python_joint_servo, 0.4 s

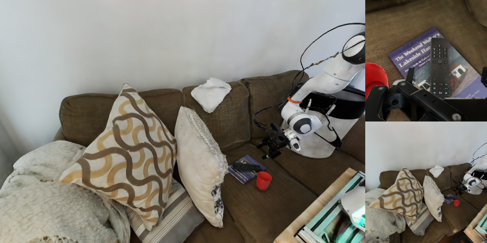R joints -38 53 10 -120 81 146 13, 464 -108 151, 36 56 -74, 84 -55 -1, 88. Camera 63 743 873, 69 -47 -55, -52 -85 7
arm.servo_j([-0.657, 0.933, 0.180, -2.096, 1.410, 2.546, 0.219])
arm.gripper.move(0.088)

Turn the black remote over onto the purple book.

arm.servo_j([-0.660, 0.941, 0.182, -2.086, 1.409, 2.546, 0.217])
